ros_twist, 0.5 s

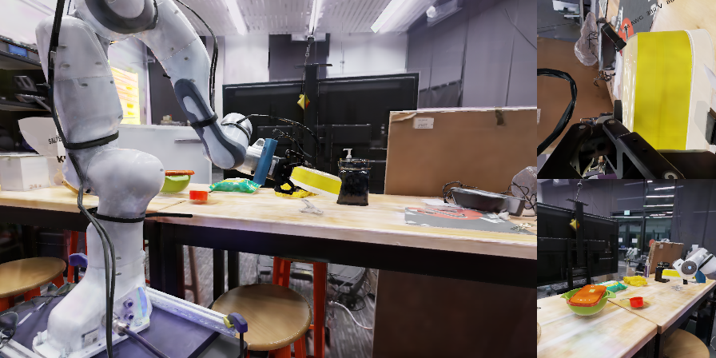R 467 -297 118, 48 -83 -30, -19 23 -95, 68. Camera -391 -571 232, 89 44 -13, 44 -90 1

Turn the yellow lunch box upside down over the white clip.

twist: {linear: {x: 0.000, y: 0.002, z: -0.001}, angular: {x: 0.00, y: -0.01, z: 0.00}}
gripper: {position: 0.028}
